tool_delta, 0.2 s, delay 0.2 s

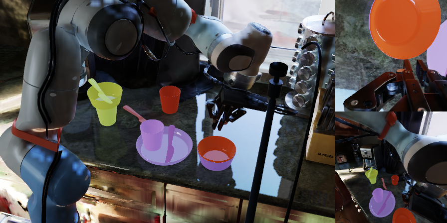R 157 787 1015, -27 96 0, -96 -27 -6, 15. Camera 889, 0 59 81, 100 0 0

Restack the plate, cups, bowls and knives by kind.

R445623498500500506505
